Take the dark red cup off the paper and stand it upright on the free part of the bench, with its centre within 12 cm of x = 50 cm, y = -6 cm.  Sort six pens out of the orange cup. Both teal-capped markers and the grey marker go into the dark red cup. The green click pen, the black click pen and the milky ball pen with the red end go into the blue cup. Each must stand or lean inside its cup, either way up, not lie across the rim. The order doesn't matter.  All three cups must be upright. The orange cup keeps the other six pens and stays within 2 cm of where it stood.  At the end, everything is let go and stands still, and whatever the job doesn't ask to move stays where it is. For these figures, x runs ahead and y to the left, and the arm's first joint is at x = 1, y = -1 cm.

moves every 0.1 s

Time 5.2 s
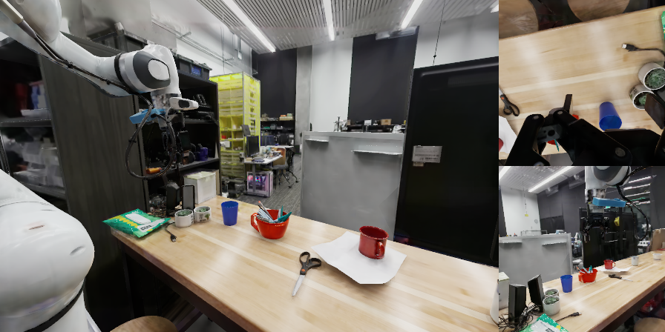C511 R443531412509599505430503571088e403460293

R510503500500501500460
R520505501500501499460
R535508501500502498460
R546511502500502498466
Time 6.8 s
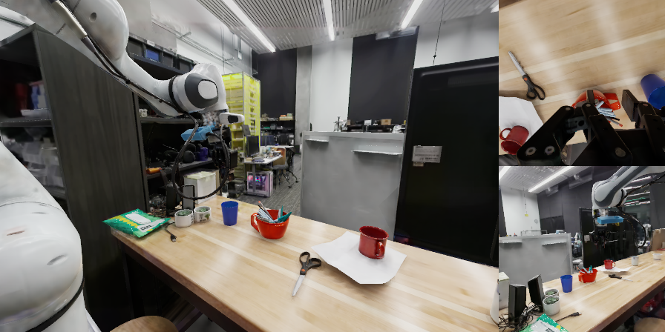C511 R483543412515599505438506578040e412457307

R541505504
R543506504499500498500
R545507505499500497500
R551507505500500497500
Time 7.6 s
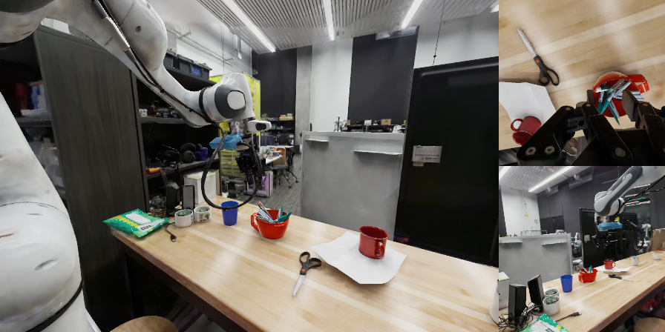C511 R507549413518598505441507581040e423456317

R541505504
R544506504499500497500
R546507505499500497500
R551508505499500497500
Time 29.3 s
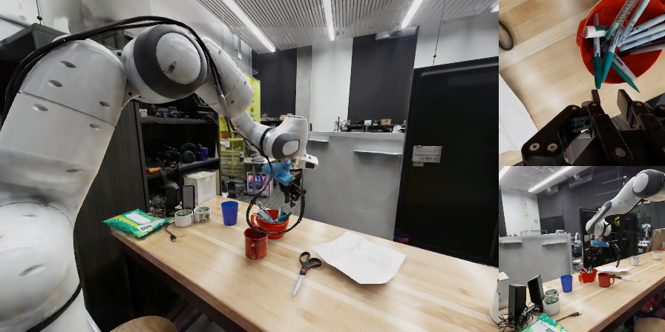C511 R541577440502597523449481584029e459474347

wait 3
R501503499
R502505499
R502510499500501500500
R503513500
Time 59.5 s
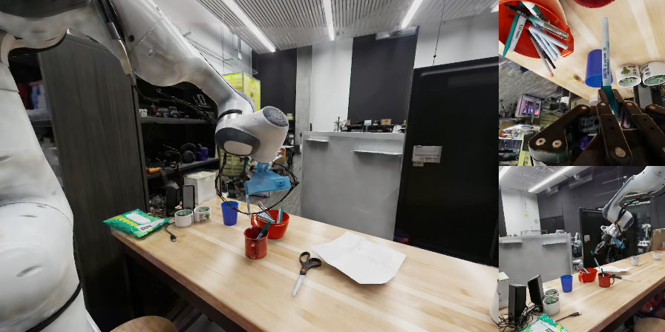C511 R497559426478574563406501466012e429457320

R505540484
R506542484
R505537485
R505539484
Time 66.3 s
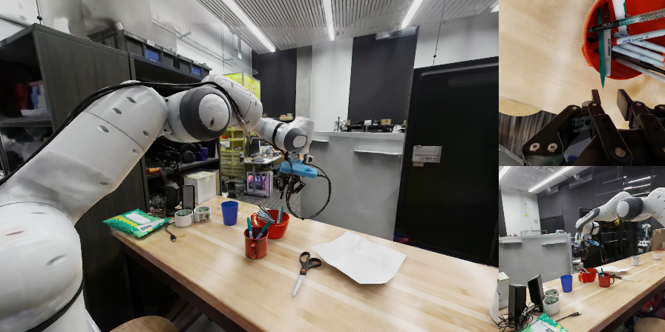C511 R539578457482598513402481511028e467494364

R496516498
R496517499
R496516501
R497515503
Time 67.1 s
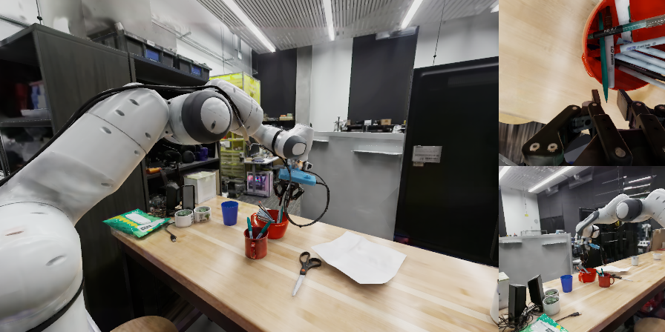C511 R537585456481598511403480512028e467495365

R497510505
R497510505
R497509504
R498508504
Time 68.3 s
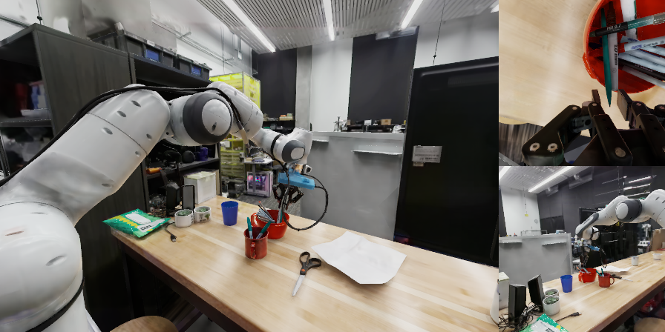C511 R537589457482598512403480512028e468496365

R498501501
R498499500
R498497499
R498496499
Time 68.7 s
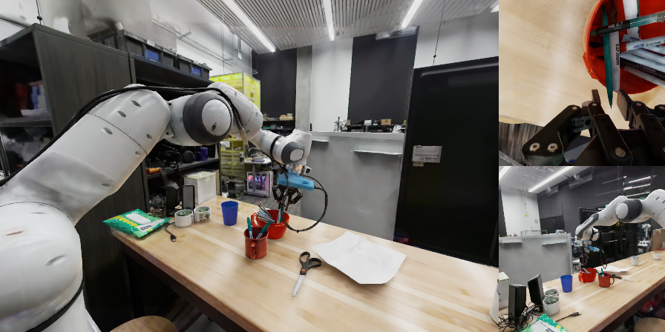C511 R537589457482598513403481512028e467496365

R498496499
R498497499
R498498500
hold
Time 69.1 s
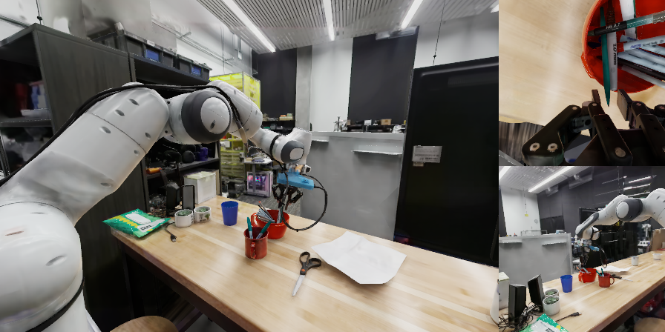C511 R537588457482598513403480512028e467495365

hold
hold
hold
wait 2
R501501500500500500472
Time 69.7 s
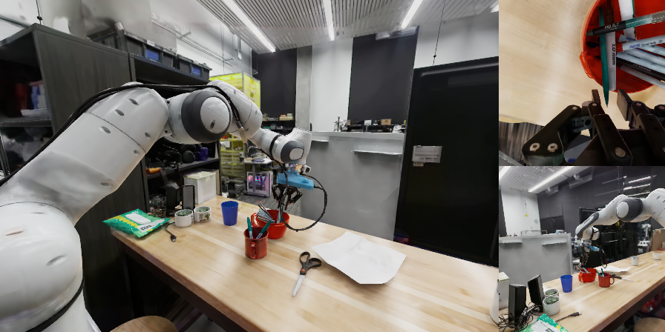C511 R536588457482597513403480512028e467495365

R501501500500500500472
R501501500500500500476
R501501500500500500486
R501501500500500500495
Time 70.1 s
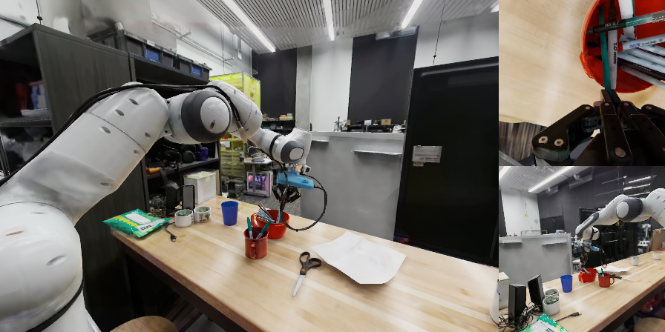C511 R536588457482597513403480511006e467495365

R501501500500500500495
R501501500500500500495
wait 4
R501496499
R500491498
R501486501501500499495
R503482505502500499495
R505477510504500498495
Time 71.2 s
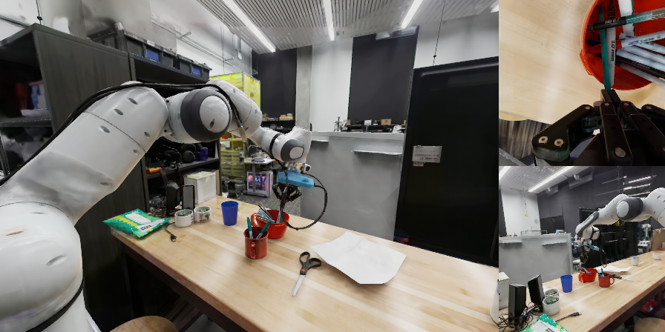C511 R537586458482597514403481511006e467494364

R507474514506500498495
R507467516508499498495
R508461516511498499495
R504451507515496500495
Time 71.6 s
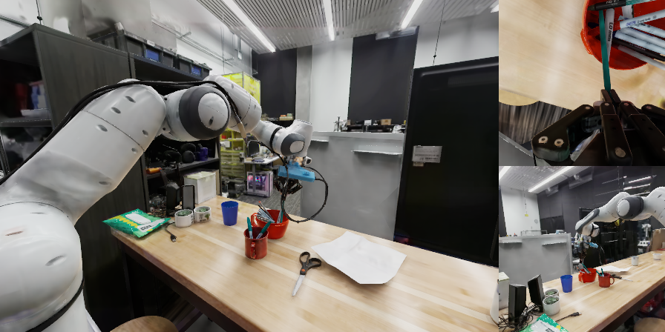C511 R539578462484596522402482509006e466492363

R500444497518494500495
R496438486520492501495
R490434479521490501495
R480442480518489500495
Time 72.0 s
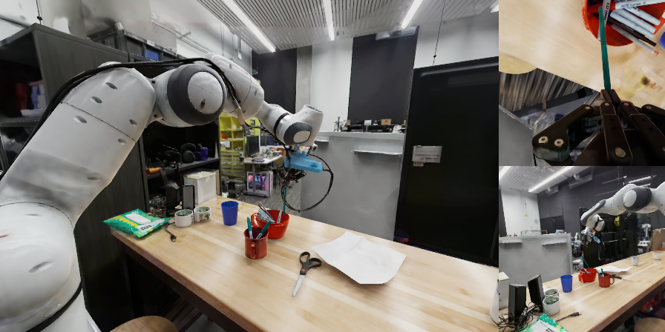C511 R540561461481590539402480497006e465484355

R471452484515488499495
R458470493509486497495
R449484502505484496495
R455493505502486496495
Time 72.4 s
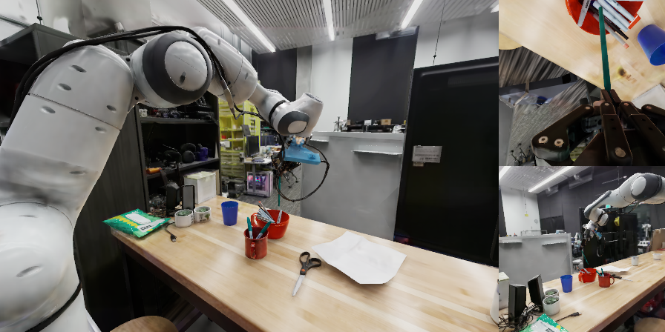C511 R531551459476586545403483481006e460476348

R455498507501486496495
R456499507501486496495
R455499507500485495495
R453498508500484494495
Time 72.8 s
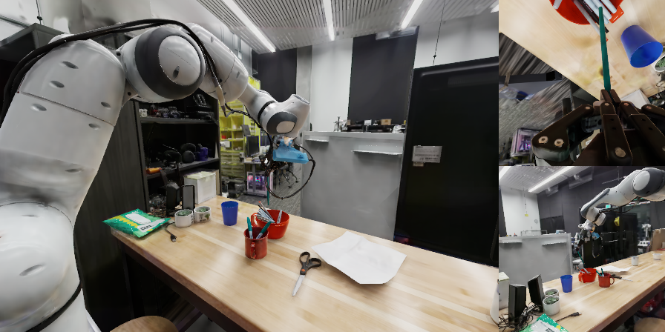C511 R519551463471585544406484469006e457473348

R452497508500483494495
R453497507500483494495
R454498506500483494495
R454498505499483494495
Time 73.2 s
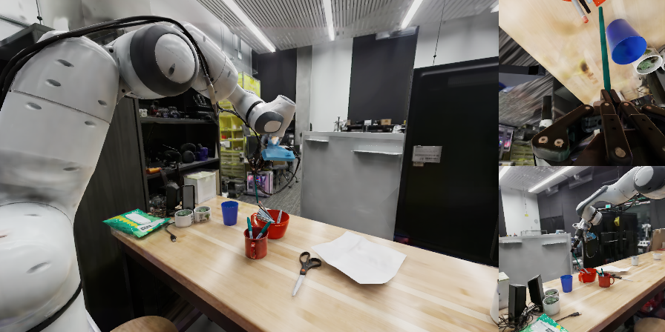C511 R505551467467585541412488454006e454472348

R455499505499483494495
R454498505499482494495
R453498505500482495495
R454497504500482495495
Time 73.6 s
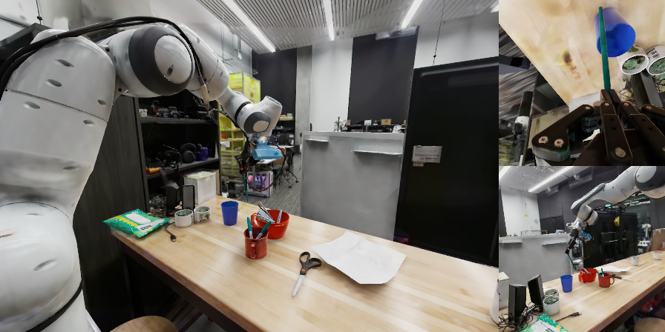C511 R490551472463586536422493438006e450471349

R454497503500482495495
R453497503500481496495
R454497503500482496495
R456497503500482496495
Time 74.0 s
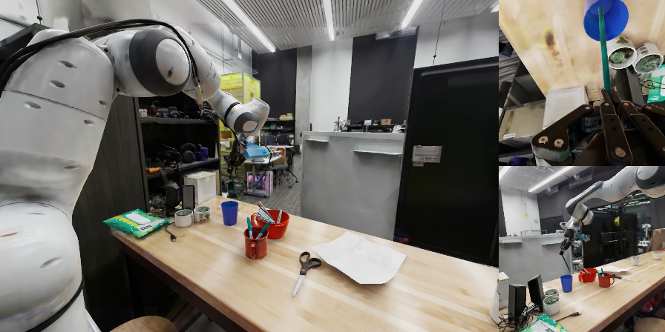C511 R475551476459586532434496425006e448470351

R461497502500484496495
R466497501500486497495
R475498500500488497495
R480498499499490497495
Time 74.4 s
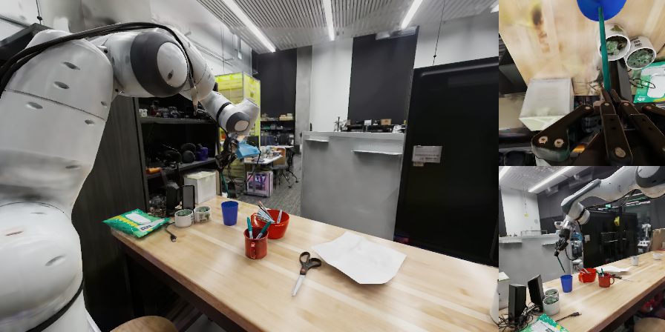C511 R466551478456585529443498418006e446470351

R484499498499491497495
R486499499499492497495
R488499499499493498495
R489499499499494498495
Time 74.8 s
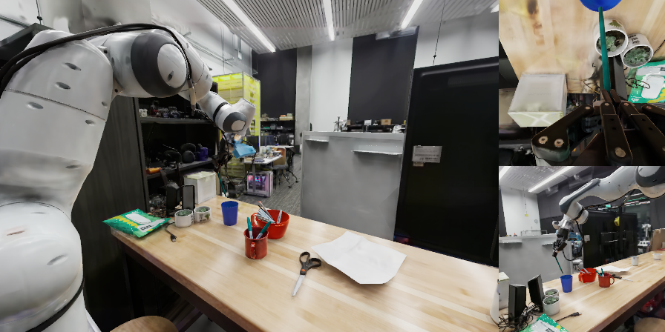C511 R461551478455585527449500414006e445470352

R492499499498495498495
R492499499498495498495
R492499500499495498495
R493499500499495498495
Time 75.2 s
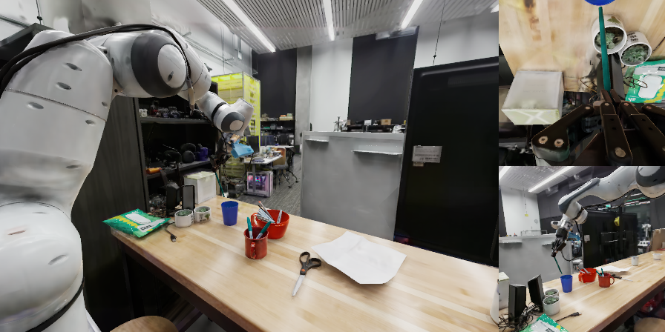C511 R458551479455585526451500413006e445470352

R495499500499496498495
R497500499498497498495
R499500499498497498495
R500500499498497498495
R500500499498498498495
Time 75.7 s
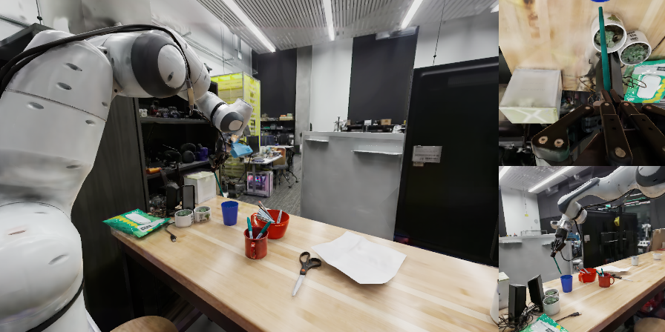C511 R457551479454585525452500412006e445470352

R500500499498498498495
hold
R500498501
R501498502
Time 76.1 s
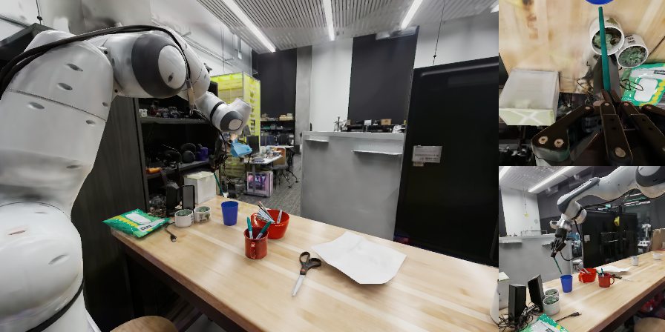C511 R457551478455587523455500411006e445470352

R501499502
hold
hold
hold
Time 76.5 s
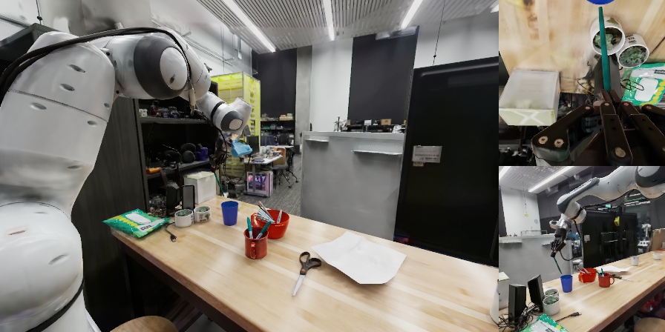C511 R457551479455587523454500411006e445471353

hold
hold
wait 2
R502504498
R504509498
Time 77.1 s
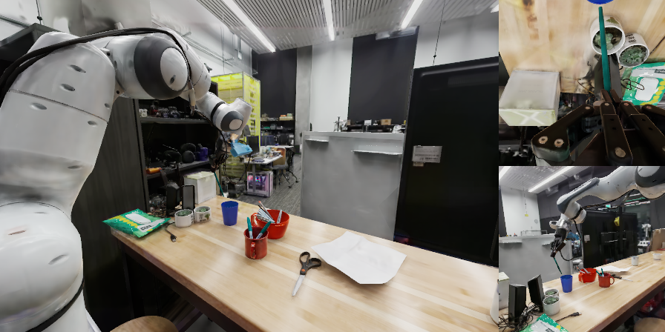C511 R457551479455587523454500411006e446471353

R509522495
R513534493
R518544491
R520549491
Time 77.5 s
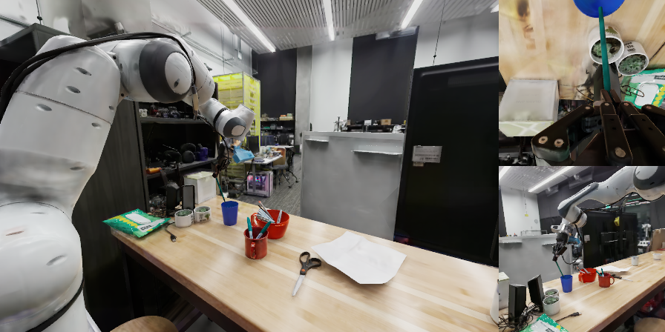C511 R459557477455586521453497412006e447472354

R516538493503499499495
R515535494503499499495
R514532494503499498495
R513529494503499498495
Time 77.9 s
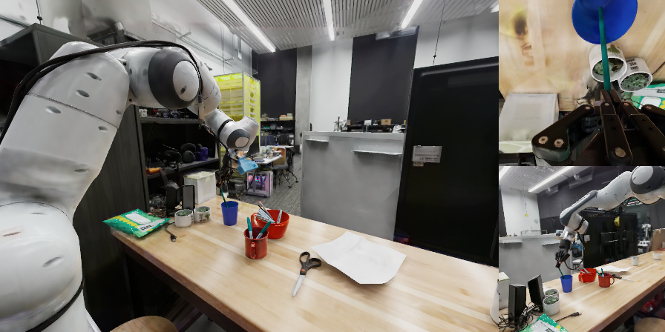C511 R464569475454586521453496412006e451475356

R513528494503499498495
R511523495503499498495
R510518495503499498495
R507513496504499498495
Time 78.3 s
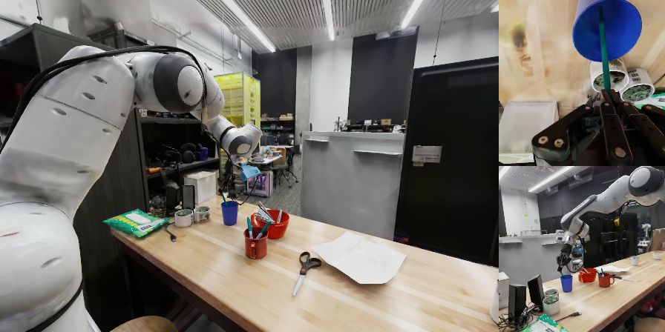C511 R466575474454586521453496412006e452477357

R506509497504499498495
R505506497503499498523
R504505498503499498523
R503504498503499499522
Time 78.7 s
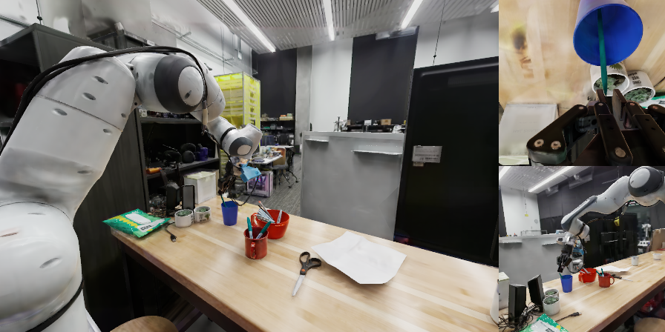C511 R467576474454586521454497411017e452477357

R503504498503499499512
R503504498503500499500
R503504498503500499500
R503504498
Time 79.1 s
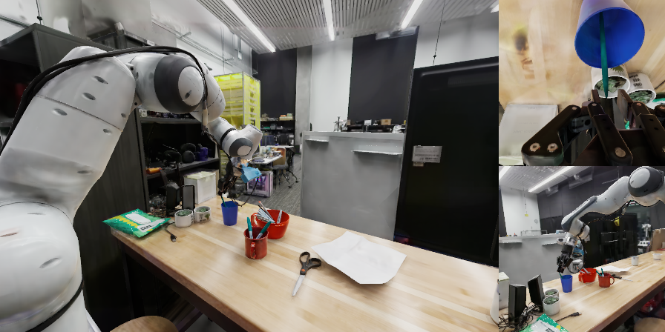C511 R467577474455587522454498411029e453477357

R501501498
hold
R499497499
R498496499
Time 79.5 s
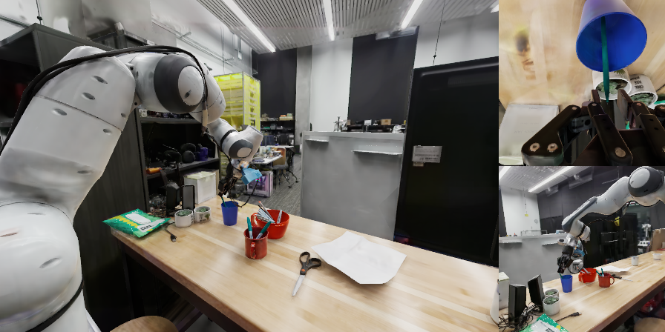C511 R468578474455586523454499411029e453477357

R499497498
R500489498
R501481498
R510477496498499498500
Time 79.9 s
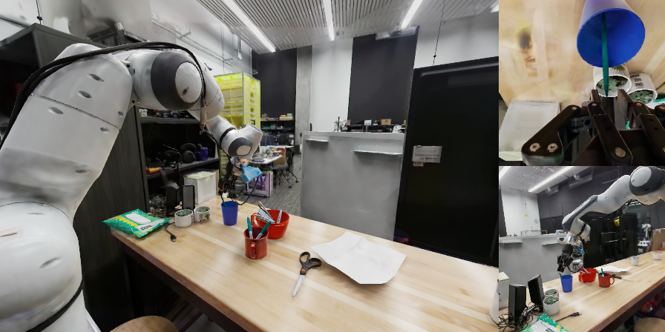C511 R468575474456586524454501411029e452476356

R519475492497498497500
R532483488494496495500
R543493486492495494500
R544501487492495494500
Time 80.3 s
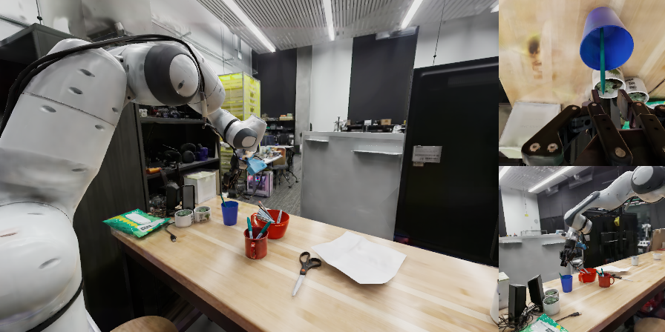C511 R476569470460589521456501410029e452474354

R546506489492495494500
R548509491492494494500
R548510492491494494500
R550511492491494494500
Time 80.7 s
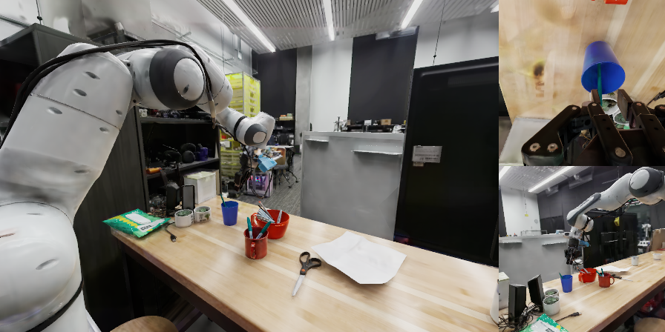C511 R489569466465593515459499409029e455476355

R550511493491494494500
R548510493492494494500
R537509497493495496500
R533509497493496496500
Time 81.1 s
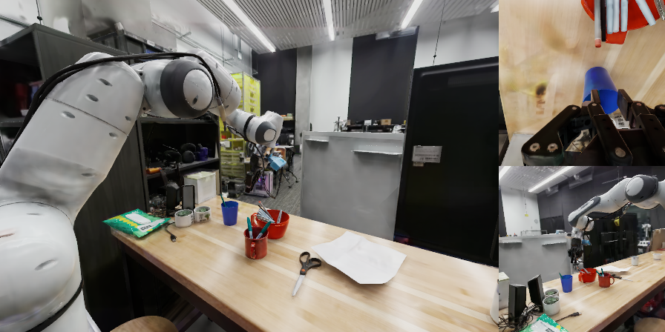C511 R500570463470595509463497407029e458480357

R529508498494496497500
R528508498494496497500
R526508498494497497500
R523508498494497497500
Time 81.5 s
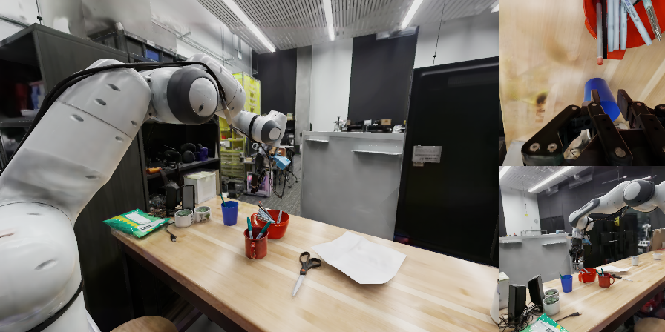C511 R506571462472596506465495406029e460483359

R521508498495498498500
R516507499495498498500
R515507498495498498500
R516507498495498498500
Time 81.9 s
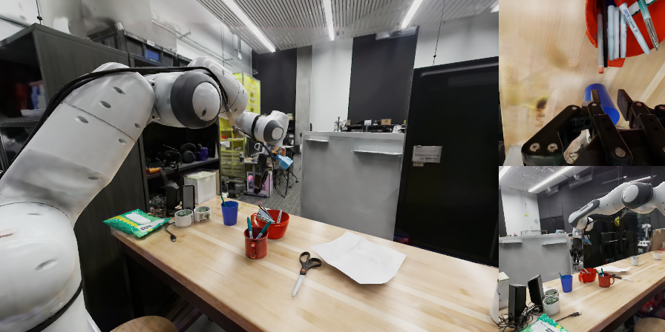C511 R509571461473596504466495406029e461485360

R517507498495498498500
R516508498495499498500
R514508498496499499500
R511508499496499499500
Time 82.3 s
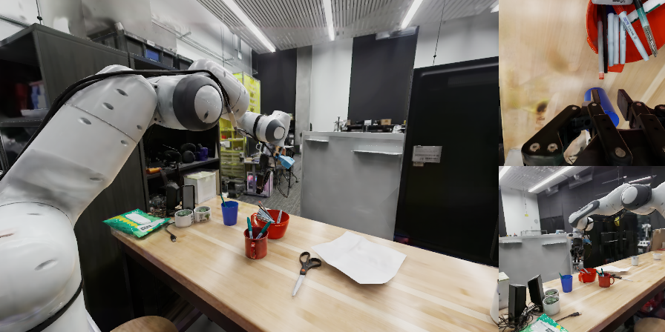C511 R511571461474597503467494406029e462486361

R509507499496499499500
R508506499496499499500
R508506499496499499500
R507506499496499499500
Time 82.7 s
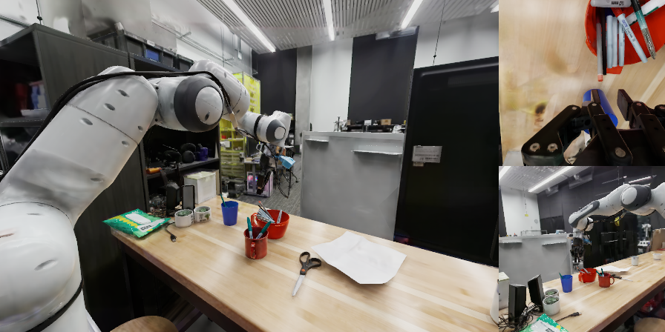C511 R512572460474597501468493406029e463487361

R507506501
R505503503
R503499504
R500496504
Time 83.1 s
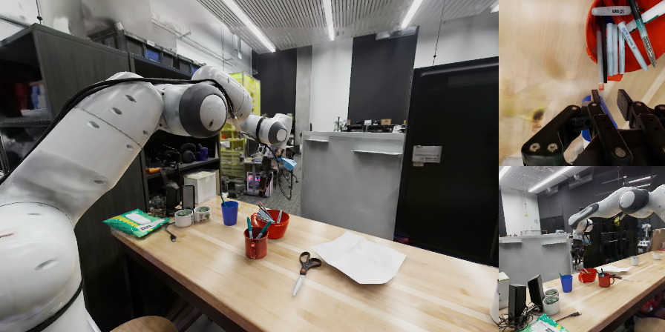C511 R514574460475597499469491405029e464490363

R499495503
R498497501
R498499500
R499501499
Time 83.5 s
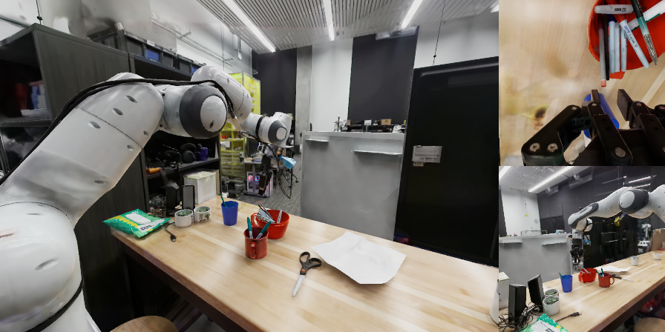C511 R514573461475597499469491405029e464490363

R499501498
R499501498
R499501498
R499501498
R499501498
R499500498
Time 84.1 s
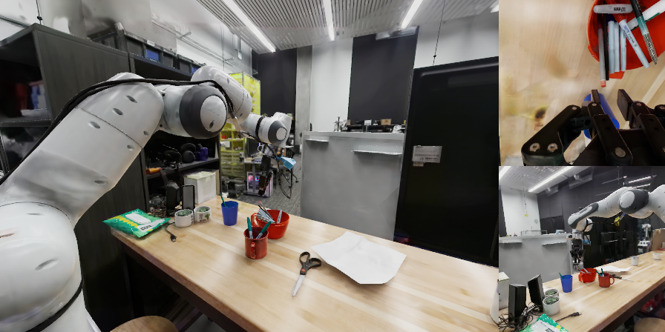C511 R513573461475597499468491406029e464490363

hold
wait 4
R500501499
R499504499
R499508499
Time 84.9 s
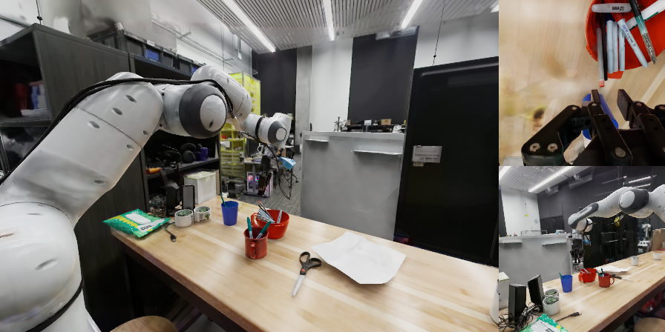C511 R513574460475597499468490406029e464490363

R499512500501499500500
R499514501
R499514501
R499514502
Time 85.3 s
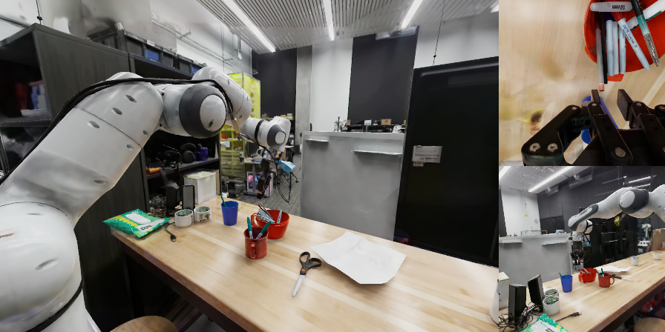C511 R512577460474597498468490406029e464490363

R499513502
R499512503
R499511503
R499510503
